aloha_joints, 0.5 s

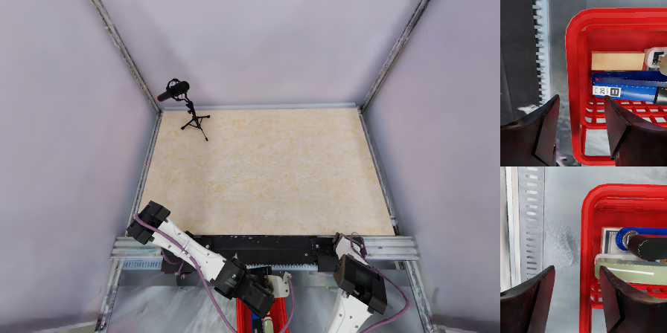R joints 147 121 101 -49 27 46, -371 -7 108, -6 55 -84, 100 10 0, 51. L joints -121 87 61 -42 -15 -33, -142 22 108, 3 -45 -89, -100 -7 0, 50. Camera -159 18 973, 49 3 -87, 0 -100 -3
[-2.116, 1.516, 1.066, -0.739, -0.270, -0.567, 0.57, 2.571, 2.114, 1.769, -0.859, 0.463, 0.804, 0.57]

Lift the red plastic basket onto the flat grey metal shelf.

[-2.112, 1.517, 1.445, -1.118, -0.281, -0.578, 0.79, 2.569, 2.167, 2.239, -1.278, 0.471, 0.810, 0.79]
